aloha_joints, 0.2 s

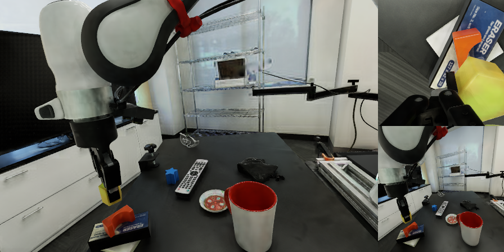R joints -20 32 32 -104 -23 131 -25, 646 102 131, 3 0 -100, -74 68 -2, 39. Camera 400 398 357, 19 -94 -29, -98 -16 -12
[-0.352, 0.557, 0.563, -1.819, -0.395, 2.290, -0.430, 0.45]

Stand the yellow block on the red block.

[-0.338, 0.589, 0.556, -1.776, -0.395, 2.250, -0.427, 0.00]
